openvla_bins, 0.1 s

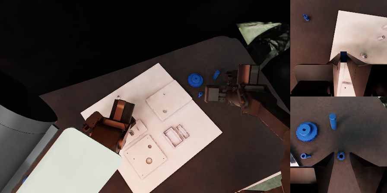R 305 -14 806, 3 -12 99, 100 4 -2, 32. L -133 130 723, -30 10 95, 69 -66 29, 9. Camera 778, -1 -42 -91

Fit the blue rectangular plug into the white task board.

128 128 128 128 128 128 94 147 126 130 128 132 136 6
